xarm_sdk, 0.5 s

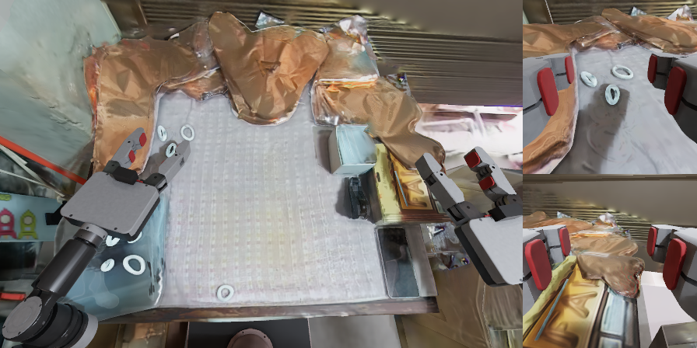R 544 -459 148, 98 11 -19, 11 -99 -3, 106. L 643 217 57, 91 -28 -32, -31 -95 -3, 106. Camera 329 0 623, 36 -6 -93, -4 -100 5
right.set_servo_cartesian([544.5, -458.6, 148.2, -172.0, -79.1, -1.5])
right.set_gripper_position(850)
left.set_servo_cartesian([643.5, 216.6, 57.1, -173.9, -71.4, -23.8])
left.set_gripper_position(849)

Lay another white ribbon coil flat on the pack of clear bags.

right.set_servo_cartesian([545.1, -459.8, 150.1, -170.2, -78.8, -3.0])
right.set_gripper_position(848)
left.set_servo_cartesian([644.0, 212.7, 42.7, -173.3, -70.9, -27.8])
left.set_gripper_position(376)
